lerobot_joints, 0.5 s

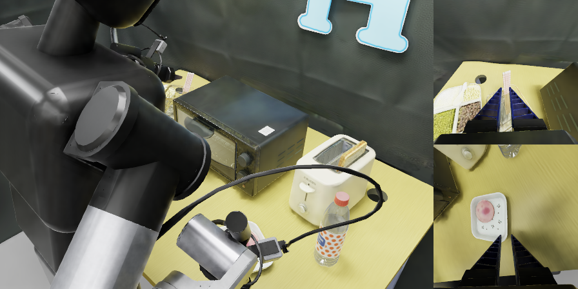R joints 42 -22 5 -144 -29 62 -55, 179 -215 64, 49 20 -85, -40 -82 -42, 23. L joints -23 51 -12 -71 46 19 76, 593 447 156, 90 2 -43, 7 -99 10, 19. Camera -218 -542 821, 57 55 -61, 70 -71 0
{"right_j1.pos": 41.8, "right_j2.pos": -21.9, "right_j3.pos": 4.5, "right_j4.pos": -144.4, "right_j5.pos": -28.5, "right_j6.pos": 61.9, "right_j7.pos": -55.5, "right_grip.pos": 23, "left_j1.pos": -23.0, "left_j2.pos": 51.0, "left_j3.pos": -11.7, "left_j4.pos": -71.0, "left_j5.pos": 46.2, "left_j6.pos": 18.6, "left_j7.pos": 76.1, "left_grip.pos": 18}

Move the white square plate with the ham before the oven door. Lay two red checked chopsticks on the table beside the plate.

{"right_j1.pos": 41.5, "right_j2.pos": -21.7, "right_j3.pos": 4.6, "right_j4.pos": -144.3, "right_j5.pos": -28.2, "right_j6.pos": 62.2, "right_j7.pos": -55.3, "right_grip.pos": 22, "left_j1.pos": -23.5, "left_j2.pos": 50.0, "left_j3.pos": -11.1, "left_j4.pos": -69.8, "left_j5.pos": 44.7, "left_j6.pos": 18.3, "left_j7.pos": 75.8, "left_grip.pos": 18}
